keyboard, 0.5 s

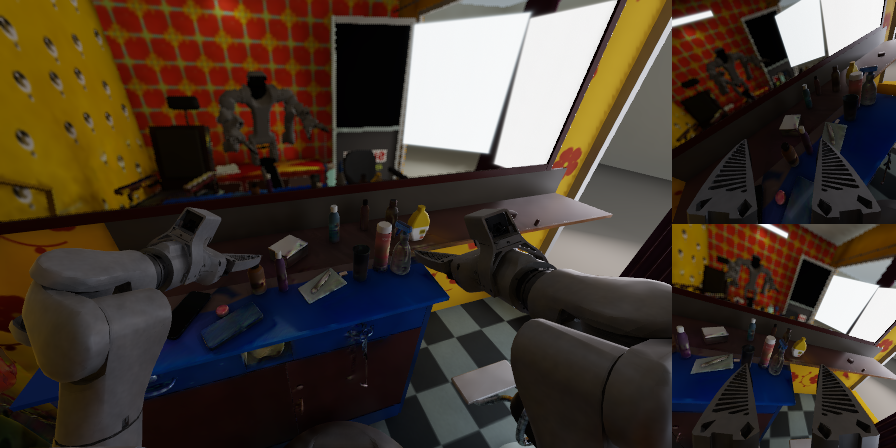R 240 313 442, -3 38 92, 94 -30 15, 119. L -244 347 482, 9 46 88, 90 35 -28, 119. Base. Camera 614, 0 51 86, 100 0 0

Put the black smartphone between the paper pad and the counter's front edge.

R> x1 L> a55 f68 w67 k21 e16
